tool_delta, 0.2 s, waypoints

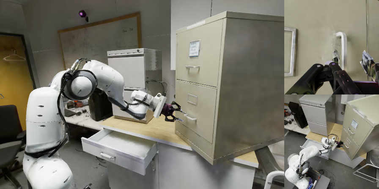R 252 360 809, 91 40 -14, -42 90 -14, 46. Camera 586, -1 24 97, 100 5 0

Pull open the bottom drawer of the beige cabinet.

R496496517502497500499
